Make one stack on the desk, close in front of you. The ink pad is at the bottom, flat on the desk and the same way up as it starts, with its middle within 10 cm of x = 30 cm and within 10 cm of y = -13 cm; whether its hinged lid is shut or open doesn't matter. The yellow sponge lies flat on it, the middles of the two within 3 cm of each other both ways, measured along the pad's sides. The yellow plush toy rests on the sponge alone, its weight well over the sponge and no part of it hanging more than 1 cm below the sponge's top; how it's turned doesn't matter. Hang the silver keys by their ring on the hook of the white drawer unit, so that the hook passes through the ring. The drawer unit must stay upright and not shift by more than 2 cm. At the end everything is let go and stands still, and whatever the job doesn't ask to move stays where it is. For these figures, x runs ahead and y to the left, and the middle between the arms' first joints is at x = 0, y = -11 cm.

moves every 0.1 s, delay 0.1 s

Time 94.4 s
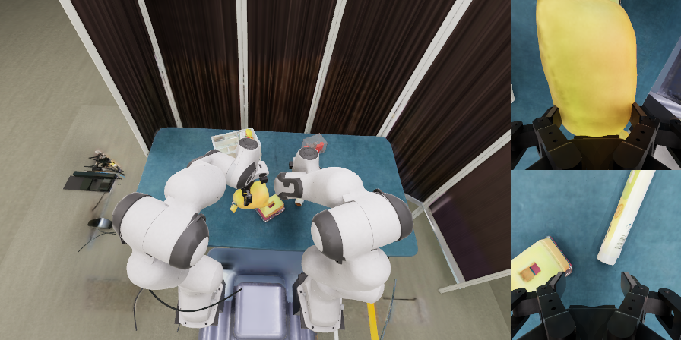C558 R548781393500600502600500500065e557644302 L488768383492599489532492406076e447643300

R530487475 L543508501497488500490
R530487474498498501500 L544511501497487500490
R534487471497498502500 L549514501497485500490
R527489475498498502500 L543513502497488500490
R528490475498498502500 L536518502498489500490
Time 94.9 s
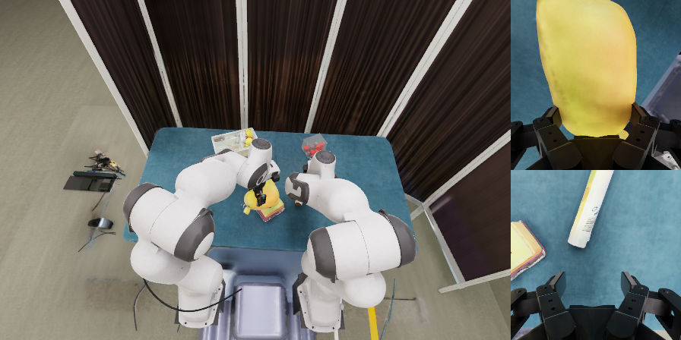C558 R562776385502600502600498500065e554644290 L500770382494599487545491411076e450643305

R528490474498498502500 L530522503498490500490
R532490471498498502500 L527526503499490499490
R525491476498498502500 L524522503499491499490
R528491475498498502500 L520516503499494499490
R530492475498498502500 L517510503499496499490
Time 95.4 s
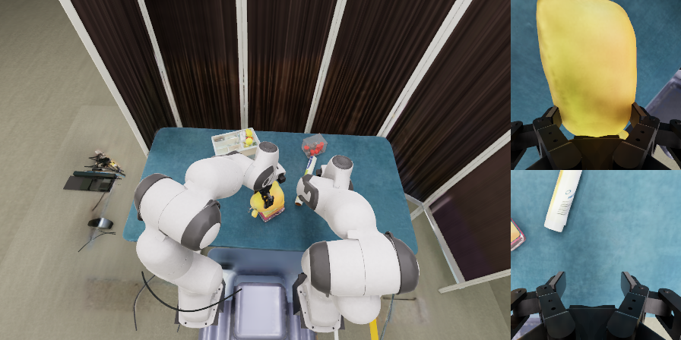C558 R574773378501600502600499500065e552645281 L506775382494599485553490416075e453644312

R533493475498498501500 L516506503500497499490
R532493477 L515505503500497499490
R523495482497498500500 L515505502500497499490
R519496484497498501500 L513505501
R516497486497498501500 L509504501
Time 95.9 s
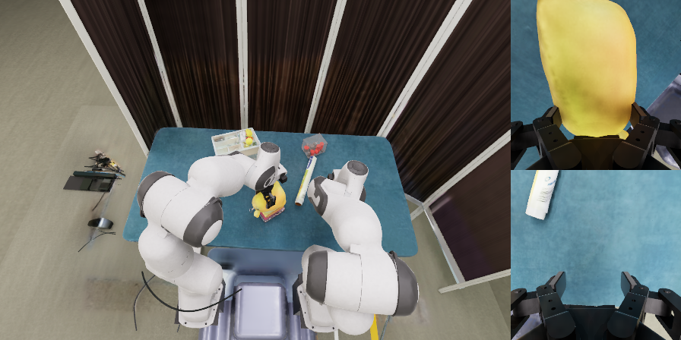C558 R584771372501600502600499500065e551647274 L508777382495599485555490417075e454645314

R516498486497498501500 L504503501
R515498487497498501500
R513498488497498501500
R512498488497498501500e489503498 L498499500
R511498488497498501500e489503499 L498498500
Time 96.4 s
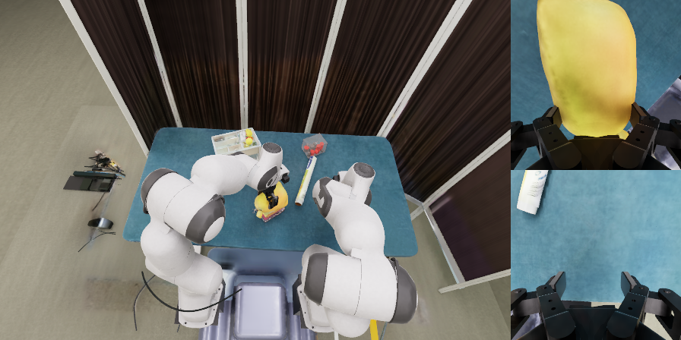C558 R588770369501600502600499500065e550647272 L511778382496599484556489418075e455645316

R511498488497498501500 L498498500
R508499490498498501500 L498498500
R505499492498498501500 L498498500
R503500493497498501500 L498498500
R502500494497498501500 L498498500
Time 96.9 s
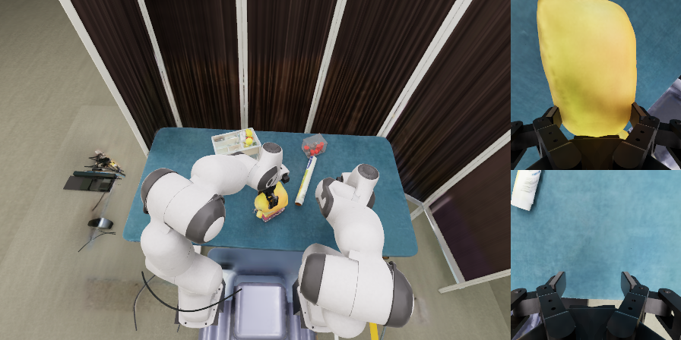C558 R591769367501600502600499500065e548648271 L511778382496599484556489418075e455645316

R502500494497498501500 L498498500
R502500494497498501500 L498498500
R502500495 L498499499
R501499498 L498499499
L498500499
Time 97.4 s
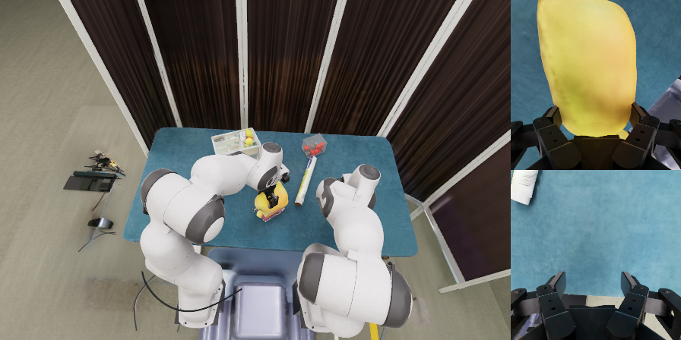C558 R592770365500600500600500501065e547648272 L511777383496599485556489418075e455645316

R498498502 L498501499
R498498503 L498501498
R498499503 L498501498
R499500502 L498501498
L498500499
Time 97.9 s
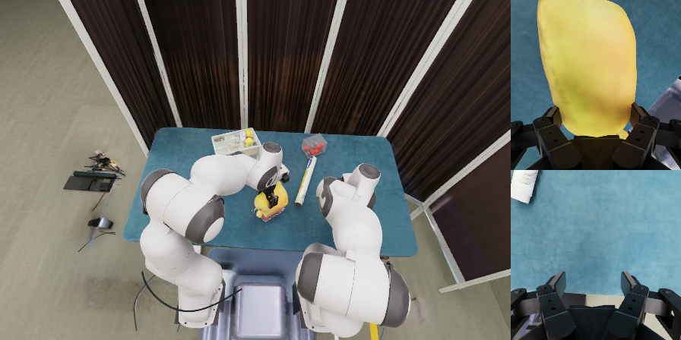C558 R592769365501600500600500502065e547648272 L510778383496599485556489418075e455645315

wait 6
L500503500
L500506500
L500509500
L501511500
L502513502500501500490
